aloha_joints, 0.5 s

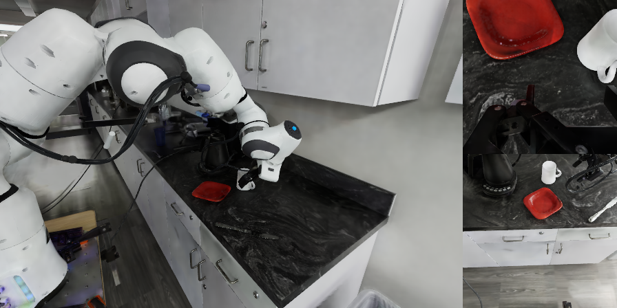R joints -28 49 31 -93 20 133 55, 681 86 102, 1 61 -79, 97 18 15, 75. Camera 178 -562 545, 51 78 -37, 84 -54 2
[-0.496, 0.861, 0.533, -1.626, 0.351, 2.318, 0.963, 0.86]

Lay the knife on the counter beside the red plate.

[-0.472, 0.657, 0.451, -1.893, 0.190, 2.464, 0.882, 0.46]
